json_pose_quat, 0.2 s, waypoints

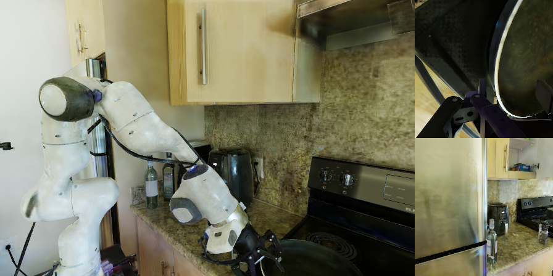R 375 -463 130, 43 -36 -83, 77 -34 55, 61. Camera -46 -736 565, 61 78 -14, 79 -62 -1
{"arm": {"position": [0.375, -0.463, 0.130], "rotation": [0.279, 0.813, 0.503, 0.092], "gripper": 0.061}}

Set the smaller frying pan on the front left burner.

{"arm": {"position": [0.351, -0.438, 0.160], "rotation": [0.258, 0.814, 0.514, 0.081], "gripper": 0.087}}
